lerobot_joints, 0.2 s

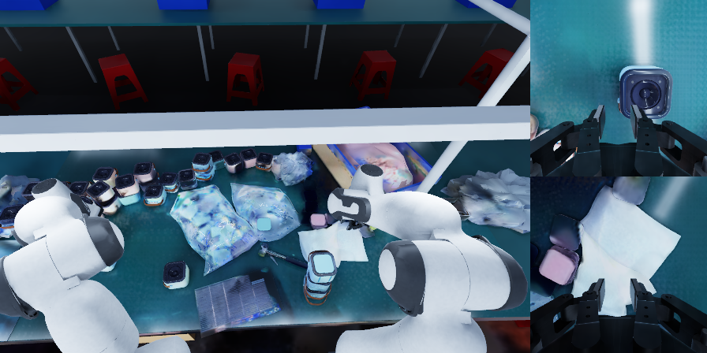R joints -14 3 7 -138 0 140 10, 488 -360 165, 0 0 -100, -88 -47 0, 30. L joints 20 21 17 -116 -9 137 92, 484 657 145, 1 1 -100, -100 9 -1, 30. Camera -61 11 1114, 65 -4 -76, -5 -100 1
{"right_j1.pos": -14.0, "right_j2.pos": 2.5, "right_j3.pos": 7.0, "right_j4.pos": -137.9, "right_j5.pos": -0.1, "right_j6.pos": 140.1, "right_j7.pos": 9.7, "right_grip.pos": 35, "left_j1.pos": 19.8, "left_j2.pos": 20.7, "left_j3.pos": 17.3, "left_j4.pos": -116.4, "left_j5.pos": -8.9, "left_j6.pos": 136.8, "left_j7.pos": 92.3, "left_grip.pos": 35}

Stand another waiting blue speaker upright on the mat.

{"right_j1.pos": -14.0, "right_j2.pos": 1.7, "right_j3.pos": 7.1, "right_j4.pos": -138.6, "right_j5.pos": 0.0, "right_j6.pos": 140.2, "right_j7.pos": 9.2, "right_grip.pos": 36, "left_j1.pos": 20.7, "left_j2.pos": 21.8, "left_j3.pos": 16.9, "left_j4.pos": -115.3, "left_j5.pos": -9.2, "left_j6.pos": 135.8, "left_j7.pos": 92.7, "left_grip.pos": 35}
